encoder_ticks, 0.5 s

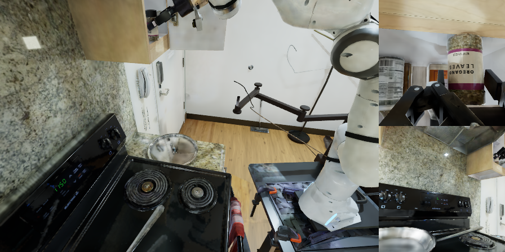R joints -29 9 -9 -79 41 137 -51, 663 -404 652, 86 -9 -50, 10 100 0, 56. Camera 568 393 757, -5 -80 -59, -100 6 0
1722,2150,1946,1150,2518,3601,1473,56

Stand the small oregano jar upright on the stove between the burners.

1722,2150,1946,1151,2517,3601,1473,13
